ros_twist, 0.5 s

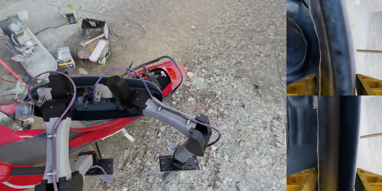R 306 105 914, 78 44 -43, 54 -13 83, 38. L 284 311 948, 76 42 -50, 52 9 85, 41. Camera -171 -18 1530, 55 -4 -83, -5 -100 1

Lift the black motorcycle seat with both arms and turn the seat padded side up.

right_twist: {linear: {x: 0.092, y: 0.052, z: 0.023}, angular: {x: -0.12, y: -0.23, z: 0.25}}
right_gripper: {position: 0.000}
left_twist: {linear: {x: 0.042, y: 0.047, z: -0.010}, angular: {x: -0.14, y: -0.26, z: 0.16}}
left_gripper: {position: 0.000}
